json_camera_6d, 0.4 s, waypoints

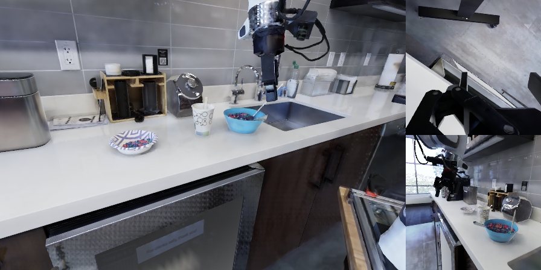R 177 -90 527, 11 98 15, -38 19 -91, 76. Camera 325, 4 -91 -40
{"arm": {"position": [0.177, -0.090, 0.527], "rotation": [0.918, -0.045, -0.393, -0.379, 0.186, -0.906], "gripper": 0.076}}

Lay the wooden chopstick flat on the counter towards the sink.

{"arm": {"position": [0.223, -0.156, 0.647], "rotation": [0.886, -0.217, -0.410, -0.347, 0.274, -0.897], "gripper": 0.070}}
